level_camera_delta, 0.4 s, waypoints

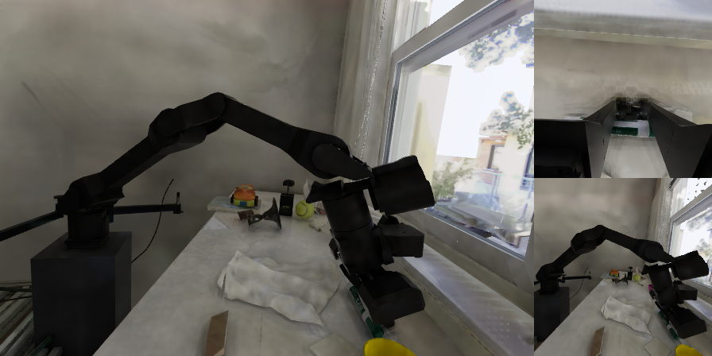R 186 234 357, 43 90 2, 2 2 -100, 34. Camera 248, 1 14 99, 100 -8 0

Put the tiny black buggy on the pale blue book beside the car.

R495476500500500500494
